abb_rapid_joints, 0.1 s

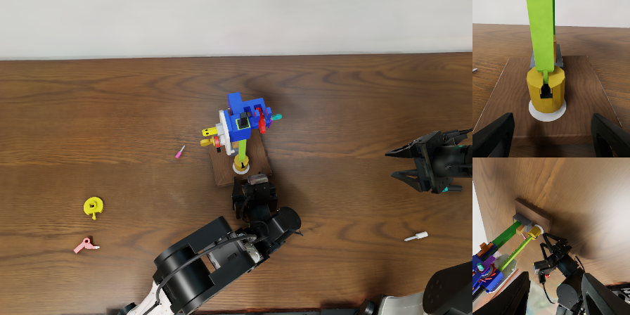R joints -27 95 91 -86 -39 33, 307 -289 245, 29 56 -78, -78 -33 -52, 42. L joints -57 123 45 42 -64 -31, 346 2 53, 95 19 -25, 19 -98 -4, 60. Camera 50 42 932, 38 -1 -93, -3 -100 0
T_ROB_R: MoveAbsJ [-27.0,94.7,91.3,-86.4,-39.3,32.9], vmax, fine, tool0;
T_ROB_R: g_MoveTo 42.2;
T_ROB_L: MoveAbsJ [-57.4,122.9,45.2,42.0,-64.1,-30.9], vmax, fine, tool0;
T_ROB_L: g_MoveTo 60.3;

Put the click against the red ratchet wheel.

T_ROB_R: MoveAbsJ [-35.7,99.4,87.6,-87.4,-29.6,26.2], vmax, fine, tool0;
T_ROB_R: g_MoveTo 41.8;
T_ROB_L: MoveAbsJ [-60.8,116.1,44.1,24.8,-67.9,-45.4], vmax, fine, tool0;
T_ROB_L: g_MoveTo 61.1;
